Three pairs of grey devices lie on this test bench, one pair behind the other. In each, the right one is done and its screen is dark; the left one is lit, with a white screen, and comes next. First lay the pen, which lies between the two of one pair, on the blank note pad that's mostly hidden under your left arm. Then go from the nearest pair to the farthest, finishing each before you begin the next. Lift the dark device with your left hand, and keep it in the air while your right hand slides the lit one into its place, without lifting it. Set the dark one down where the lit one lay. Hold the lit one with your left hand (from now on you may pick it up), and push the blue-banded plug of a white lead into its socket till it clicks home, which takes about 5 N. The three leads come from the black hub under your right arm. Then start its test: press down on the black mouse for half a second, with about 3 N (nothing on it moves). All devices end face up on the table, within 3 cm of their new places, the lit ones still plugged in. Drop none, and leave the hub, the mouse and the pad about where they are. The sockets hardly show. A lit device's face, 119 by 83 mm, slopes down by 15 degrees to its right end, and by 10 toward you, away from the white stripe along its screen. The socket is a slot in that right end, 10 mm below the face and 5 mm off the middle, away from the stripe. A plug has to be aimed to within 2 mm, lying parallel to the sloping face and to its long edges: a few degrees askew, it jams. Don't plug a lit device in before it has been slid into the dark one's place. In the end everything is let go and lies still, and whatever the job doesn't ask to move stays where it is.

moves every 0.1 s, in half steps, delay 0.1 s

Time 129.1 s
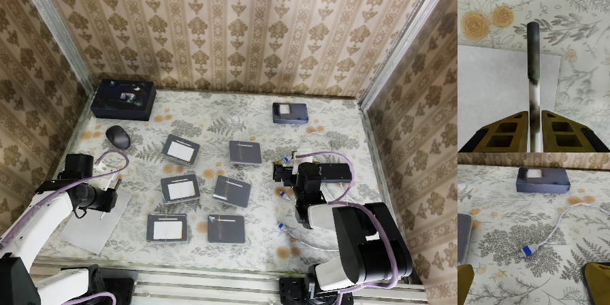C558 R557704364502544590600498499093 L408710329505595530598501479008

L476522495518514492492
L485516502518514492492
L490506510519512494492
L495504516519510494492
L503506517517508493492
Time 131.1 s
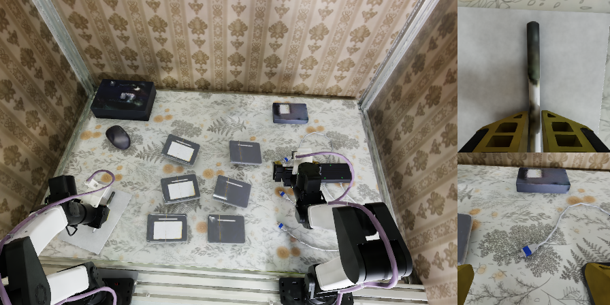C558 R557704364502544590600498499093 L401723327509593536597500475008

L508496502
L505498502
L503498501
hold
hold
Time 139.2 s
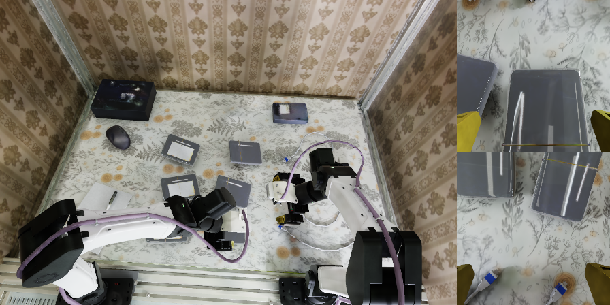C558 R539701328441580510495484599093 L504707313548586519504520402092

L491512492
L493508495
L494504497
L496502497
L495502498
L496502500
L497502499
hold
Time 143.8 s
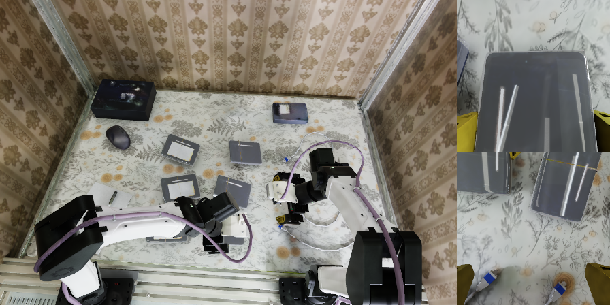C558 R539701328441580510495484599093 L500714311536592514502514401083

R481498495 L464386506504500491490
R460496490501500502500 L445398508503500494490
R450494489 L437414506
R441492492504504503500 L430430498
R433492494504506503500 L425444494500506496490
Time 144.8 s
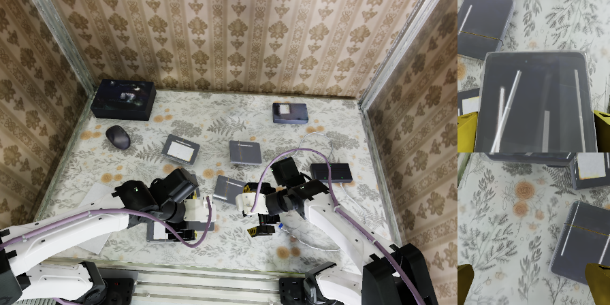C558 R513698317436577504488484598093 L474693314537591518507517402083

R449492519509518500500 L443488484498508497490
R442492519509518500500 L438492484497508495490
R421490510510514501500 L418494484497506495490
R445492520510514501500 L440488483499508494490
R441492526510516501500 L445488480499510494490
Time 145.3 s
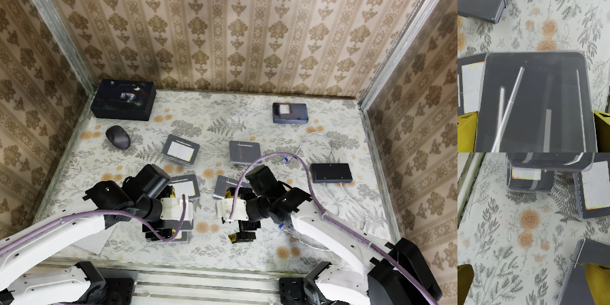C558 R500697313435576505488484598093 L460693315536592518509516402083

R431490528511516503500 L443492480498512492490
R411486520512514505500 L423498481497508495490
R430480530513514507500 L446494478499510494490
R425474538516516507500 L449494474499514494490
R418476537517516509500 L444496474498514492490
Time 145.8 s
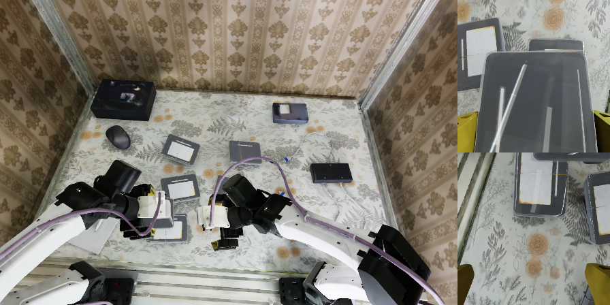C558 R490698310435576506491485598093 L448693315536591519509516402083

R398478527517512509500 L427498477496510493490
R395486529514514508500 L426498475496512493490
R400490538514516508500 L438498471498516492490
R409490542514516508500 L452498467498518492490
R427490541514514508500 L472496467499520489490
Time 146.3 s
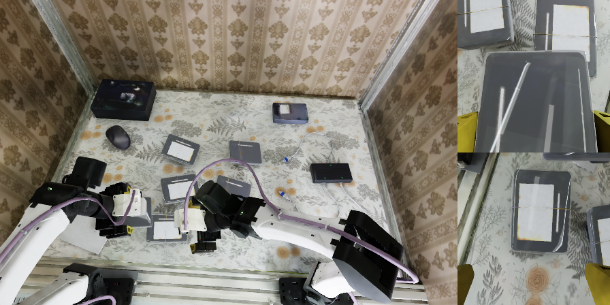C558 R475699308435576506490484598093 L432694317535592520513516402083

R436490541514514508500 L489494467499518489490
R442492540514512508500 L498494471499516489490
R445494538514512508500 L503494473499512489490
R450494537514510508500 L504494475496510489490
R454492537512510509500 L505494476496508489490
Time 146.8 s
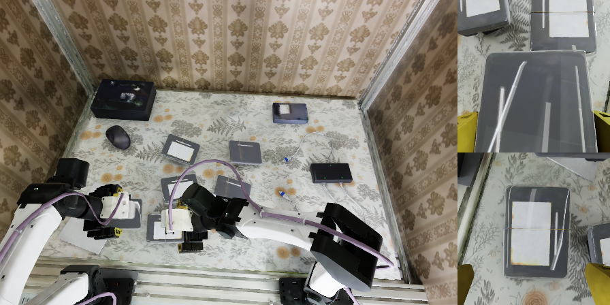C558 R468701308435576507492483598093 L426694316535592519508517402083

R456490536512510509500 L506494478496508489490
R455492534511510508500 L511492478496506489490
R457494533513508507500 L513492479496506489490
R459494532513508507500 L516492480496506489490
R466490533513510507500 L516492480496504489490
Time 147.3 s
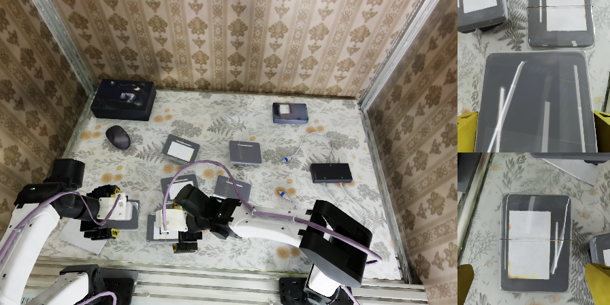C558 R464703309435575508492483598093 L425694315535592518506517402083

R470488533513510507500 L517492481496504489490
R471486535511510508500 L517492481496504489490
R473486534511508508500 L514492483497502490490
R473486534511508508500 L509492488498502492490
R473488534513508507500 L505494493
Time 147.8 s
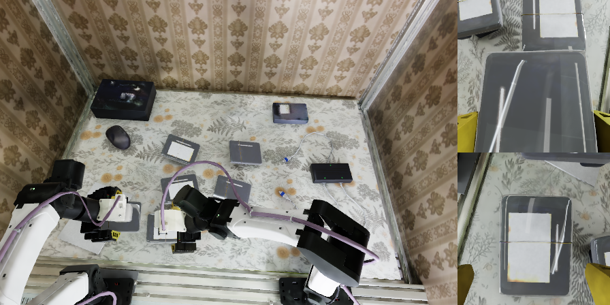C558 R463703309434575509493482598093 L426694313539591516506515401083

R477490529510508506500 L503496496
R488492520507506505500
R495496512504504503500
R498498505
hold
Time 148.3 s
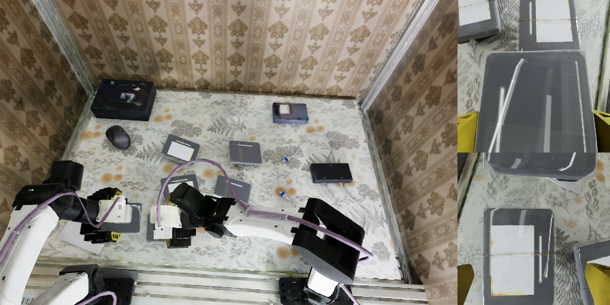C558 R460701313432572514496478597093 L427693313541590515506514401083

hold
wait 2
R498512497497498499500
R493522492495494498500
R496532493494496497500
R498532492493496495500
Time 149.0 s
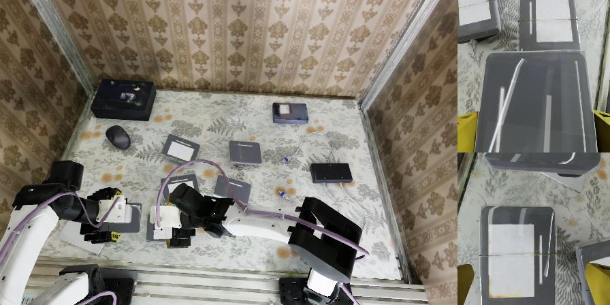C558 R460705313434574514496479598093 L427693313541590515506514401083

R501532490493496495500
R503534489493496495500
R501528490493496495500
R503526489493496495500
R503522489494496497500
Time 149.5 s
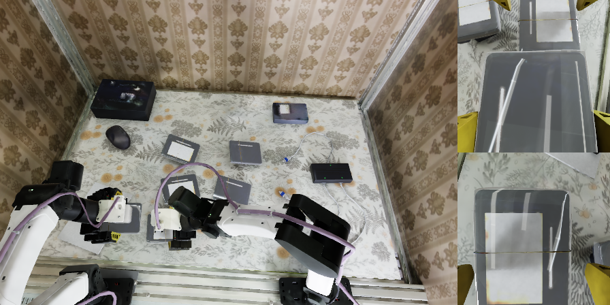C558 R460711313438577512495481598093 L427693313541590515506514401083

R503520489494496497500
R503520489494496497500
R505520488494496497500
R502518492495498498500
R500516496
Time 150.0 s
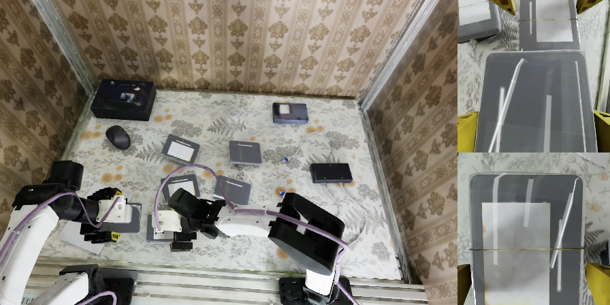C558 R460714312439579511495483598093 L427693313541590515506514401083

R500512496
R501510493
R502506492
R502504492
R502504492
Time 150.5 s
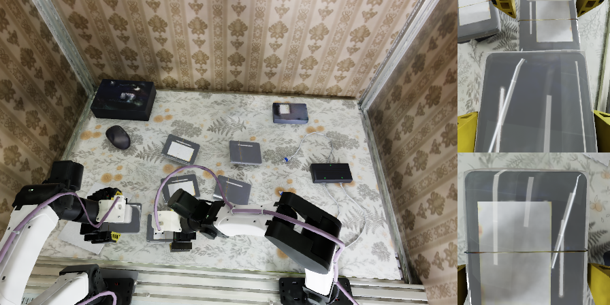C558 R460715313439579511495483598093 L427693313541590515506514401083

R504506491
R504506491
R504506491
R502506492
R503506494
R503506494
R504504495
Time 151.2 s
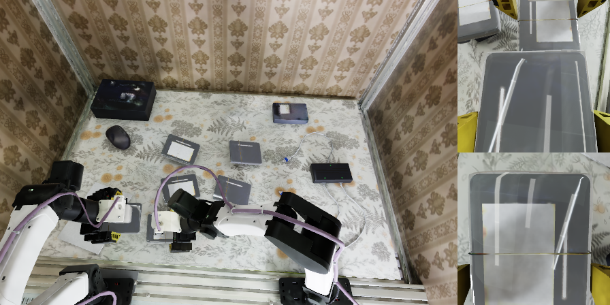C558 R460715312439579509494484599093 L427693313541590515506514401083

R505504497
R506504499
R505504497
R503504498
hold
hold
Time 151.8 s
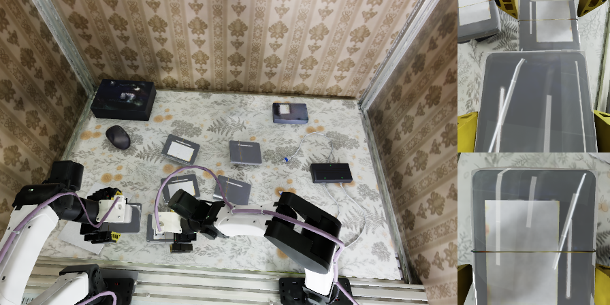C558 R460716311439579508494484599093 L427693313541590515506514401083

hold
R500500500501500497460
R500500500501500497460
R502500499499500498460
R502500499499500498460
R502500499499500498460
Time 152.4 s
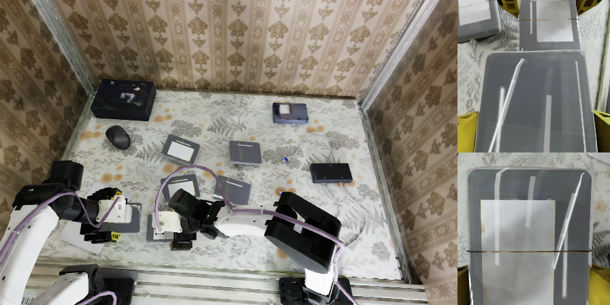C558 R460716312439579509494484599083 L427693313541590515506514401083

R516502500
R533502502
R559504503
R585504500
R607504502
R614506503501500493490
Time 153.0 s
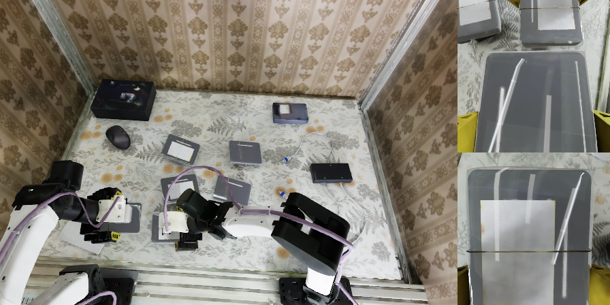C558 R467715312436577509494484599083 L427693313541590515506514401083

R593506503501500493490
R593506503502498492490
R597506501501498493490
R592506501501500493490
R596506499500500491490 L523504501
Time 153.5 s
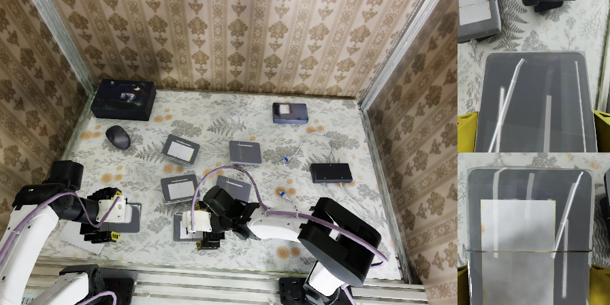C558 R481715313436576509494483598084 L427693313541590515506514401083

R599508497500498491490 L546508500
R587508495501500493490 L547508499
R577506494501498493490 L558514497500494500490
R568506490499498494490 L567522497497490499490
R566506491499498494490 L575526495497490499490
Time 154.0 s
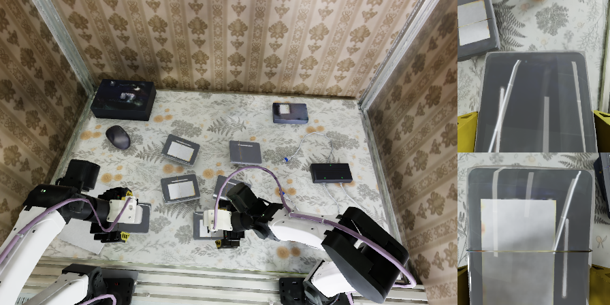C558 R496716314437577510495483598084 L437693312541590514500515401083

R559506490499498494490 L573536500497486499490
R549506489499496494490 L572544505500484500490
R540504489499496494490 L565548509500484500490
R534504488499496494490 L557560512500484500490
R530504488499496494490 L550562515502484499490
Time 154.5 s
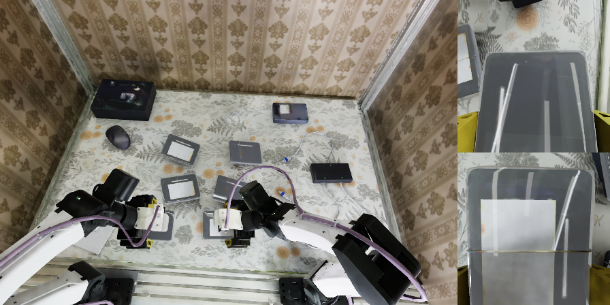C558 R502716314437577510494483598084 L451700310540591512500513401083

R525504488 L536554514503488498490
R524504489 L524550514505490497490
R522504490 L516546516507490496490
R522504490 L512544509505494497490
R522504490 L508542507503496498490
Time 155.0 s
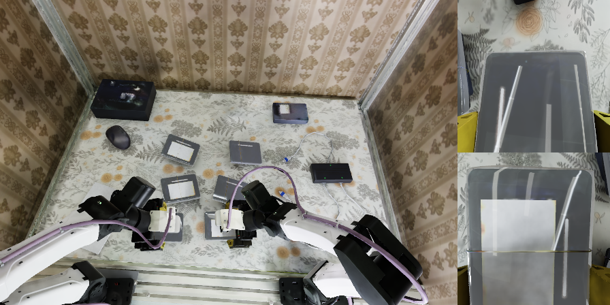C558 R503716314437577509493483598084 L455709311539591513504513401083

R522504490 L507536505505496497490
R516504491 L507534505
R510504494 L504532503
R505504497 L504530503
R505504497 L503530501
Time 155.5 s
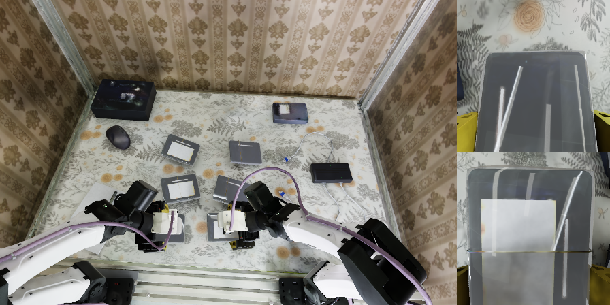C558 R505716313438578508492483598084 L456713312540591514505514401083

R503502498 L503528501
R503502498 L502526499
L502522499
L502518499
L501518497
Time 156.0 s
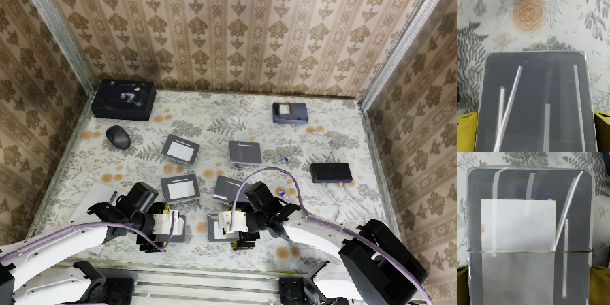C558 R505716313438578508492483598084 L456715312540590515505514401083

L500516496
L500516496
L499516494
L500514496
L500508500
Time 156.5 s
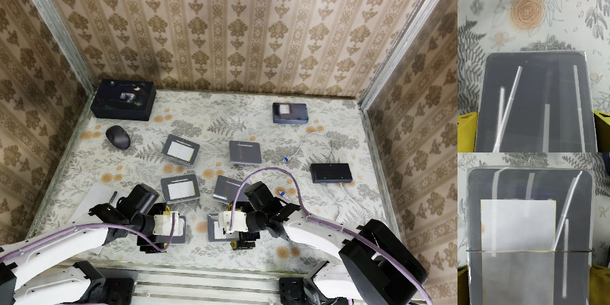C558 R505716313438578508492483598084 L456717311539591515505514401083

hold
hold
hold
L498502497
L498502497
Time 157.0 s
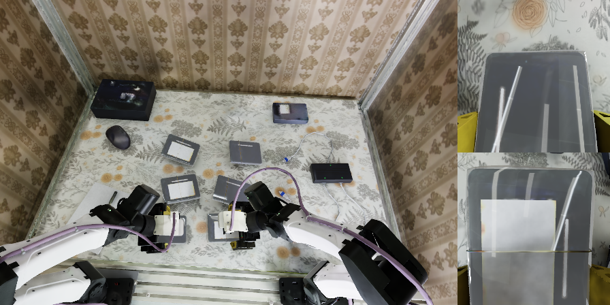C558 R505716313438578508492483598084 L456717312540590517506516401083

L498502497
L498502497
L498502497
L498502497
L498502497
R500502500500500500514 L498502497498500501514
R500502500500500500511 L498502497498500501510
R500502500500500500510 L498502497498500501509
R491492505503498505500 L498502497
R491490508506498506500 L498502497
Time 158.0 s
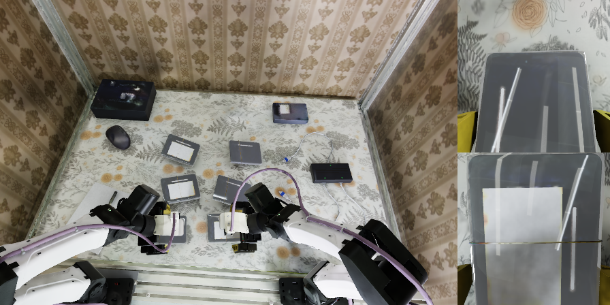C558 R507717312441580508494486599093 L456717312540590517506516401092

R490492506505498504500 L498502497
R491492505503498505500 L498502497
R492492507503498505500 L496502497
R498476508503498505500 L503484498
R501462506503498505500 L509466500
R521444509503498505500 L520440503
R536428512505496504500 L532414512
R553432512503498505500 L539412512505500488500
R564444503499500507500 L538424506505500481500
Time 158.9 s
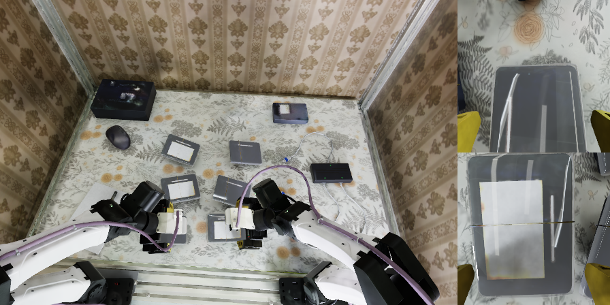C558 R513710315441580513499483598093 L461709312541590515504515401092

R562470492494510510500 L539444496506502469500
R554482486493518513500 L552450494506506458500
R545496482491524517460 L565452493508510445500
R544506480488530516460 L573456496511512439500
R542506485487538519462 L580450499514512435500
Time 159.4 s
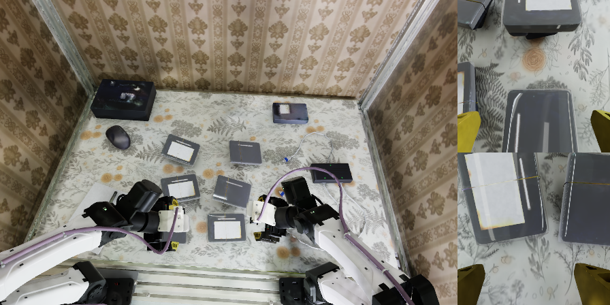C558 R527708315441577523517485597054 L466705310556581516506515401092

R541504491488540520482 L585438505516514431500
R542502493489542522490 L589430507519514427500
R540502494489544522500 L587424508520514425500
R539502492489542522500 L591428506522514428500
R537504493491542521500 L594430509521514431500
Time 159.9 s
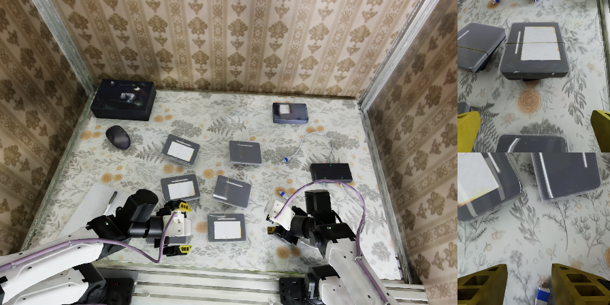C558 R537710315444574537545490589036 L476704309577561516508517402092

R533508493490534519500 L594436512520510443500
R521508493493522516500 L586436518519508453500
R512506493494512515500 L575436520519504460500
R506504494498508513500 L562440520518502467500
R504504495497504511500 L554444522517500472500
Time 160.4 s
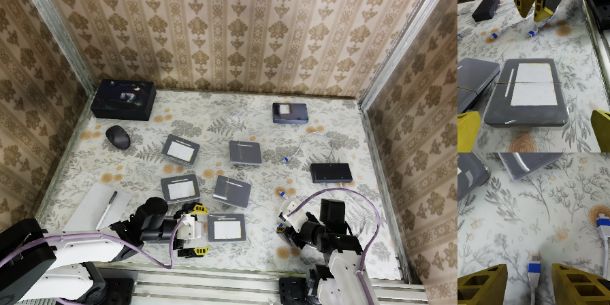C558 R545713314449572547566497575036 L490705308589545512505517402092

R497498495500500509500 L542444525517498477500
R496498497502498508500 L539446529518496479500
R496500497502496508500 L539448529516496480500
R499502498502496508500 L539456529515496482500
R498500501504494507500 L538458527514496483500
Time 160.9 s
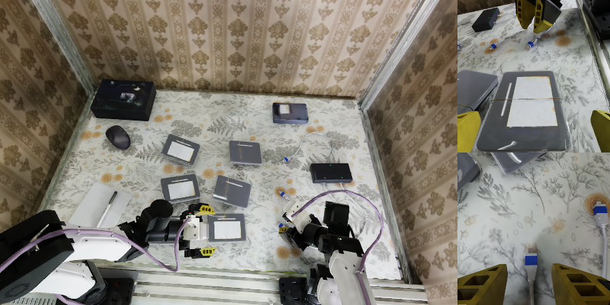C558 R547714314450572548569500572036 L494705308590541512505518402092

R497502499506492506500 L538458527514496483500
R496500500506492506500 L534456524514496483500
R493494504507492505500 L528454525514496483500
R492490507509492504500 L523454524514496483500
R491490508509492504500 L523454524513496486500
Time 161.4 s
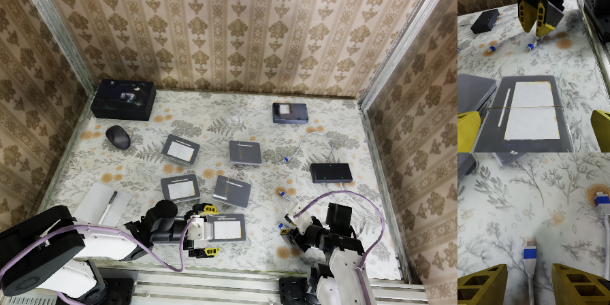C558 R548716313450573547569501572036 L496705308591541513505518402092

R491490508509492504500 L522456522513498486500
R491490508509492504500 L522458522513498486500
R492492507507494505500 L517464518511498487500
R496494505506496503500 L510478513507498492500
R497496504 L504490507
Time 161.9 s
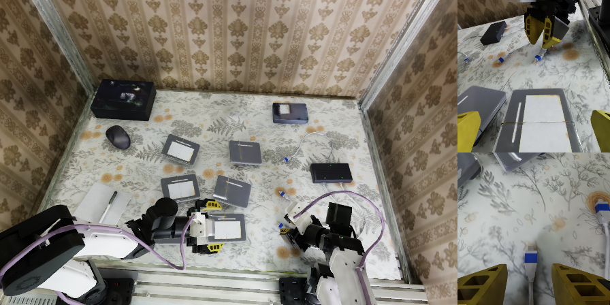C558 R547715314447570547567500574036 L499700311593535515507523403092

L502496503
hold
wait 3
L499508503497500504500
L497514504
L499516503
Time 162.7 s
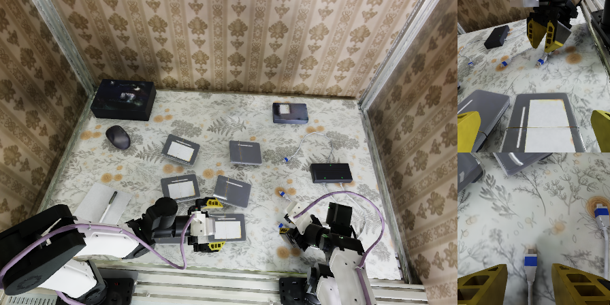C558 R547715314447570548567500575036 L499699311593534516508524403092

L497522499497500506500
L497518502496500505500
L497516504
L497514504497500504500
L496512505
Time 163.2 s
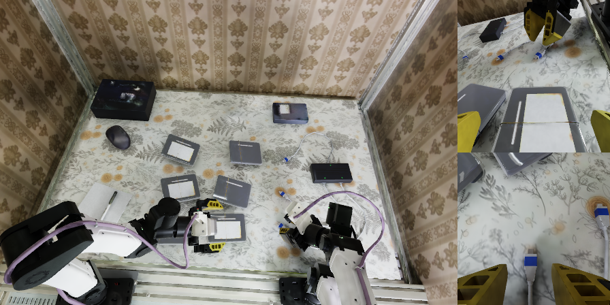C558 R547715314447570548567500575036 L499704311592537515507521403092

L497508506499498503500
L497506506
L497504506
L496504505
L495504503
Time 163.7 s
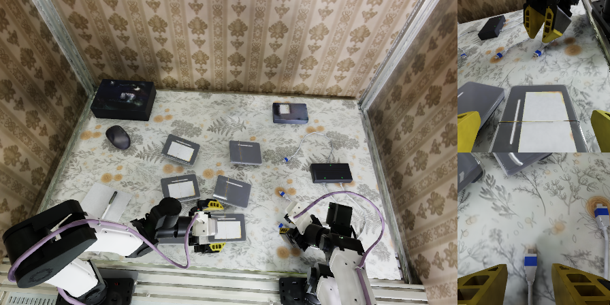C558 R547715314447570548567500575036 L499704312591537515507521403092

L495504503
L495506503
L497506502
L497506499
L497504499
L497504499
L497504499
L499504498
L499504498
L499504498
L499504498
L499504498
L499504498
L499504498
hold
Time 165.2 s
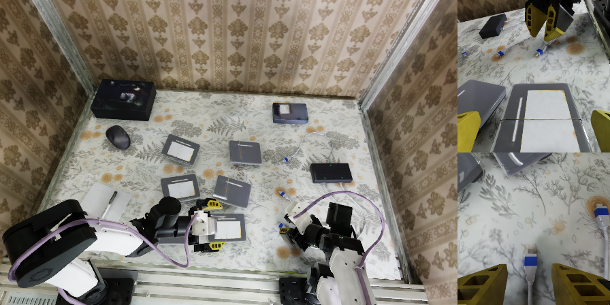C558 R547715314447570548567500575036 L499704312591538515508521402092

hold
R497510502 L498506501
R494518506499498498500 L498512501497500504500
R493524508 L496522500497498506500
R494522515 L496526500495498507500
R497514515 L497524499497500506500
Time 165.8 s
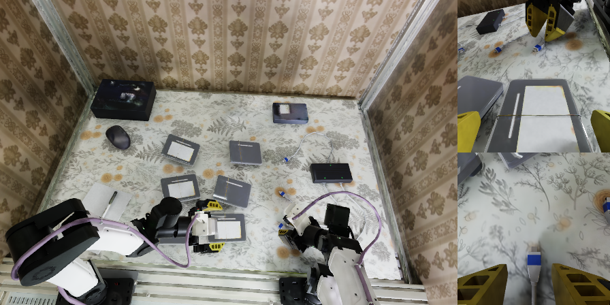C558 R546719313446571546566502575036 L499707312590541515507519402092

R499508519506500499500 L497522499496500505500
R498506517506500499500 L497518499497500504500
R497508515 L497516499497500504500
R495506512 L498512501
R498506513506498499500 L498512505499498503500
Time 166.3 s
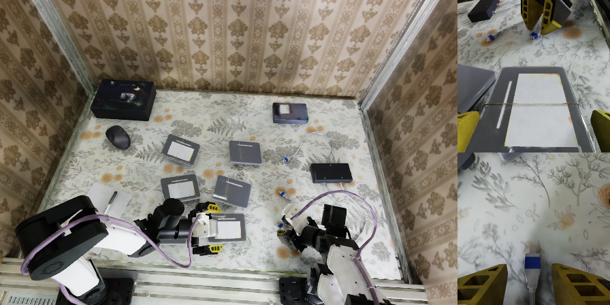C558 R546721314446571546567502574036 L498712311588545513507516402092

R497506511505498497500 L499512507499496503500
R499506510 L499506507
R499504510 L501502506
R499502510 L503496505
R498500508 L503496505
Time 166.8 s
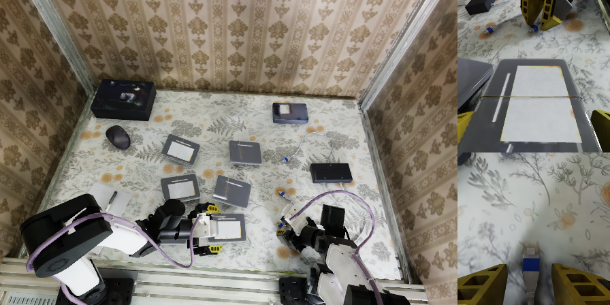C558 R546722315446570547567501575036 L497714312587547514508516402092

R497500506 L503496505
R498500505 L502494503
R497500504 L502494503
R497500504 L503494505
L502494503
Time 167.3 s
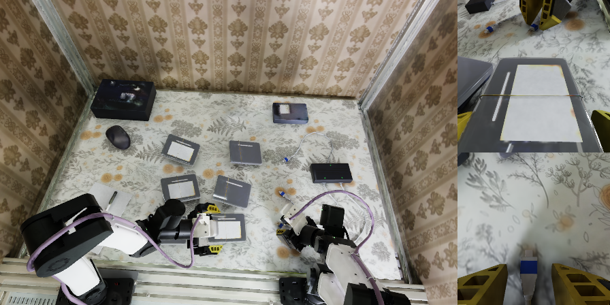C558 R546722316446570547566500575036 L497714312587547514508516402092

L504494503
L501496502
L501496502
L503496501
L503496501
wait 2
R500500500500500500465 L501496502499502498460
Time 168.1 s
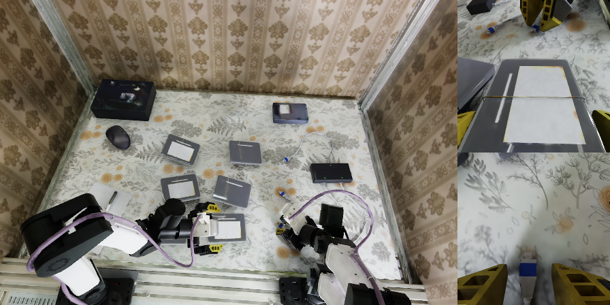C558 R546722316447570547566500575036 L497713312587546515508516402092

R500500500500500500465 L500496504499504498460
R500500500500500500487 L500498500497506499460
R500500500500500500489 L503498496499506498460
R500490500501498502489 L503498494499506498460
R497480499501496502489 L503498494499506498490
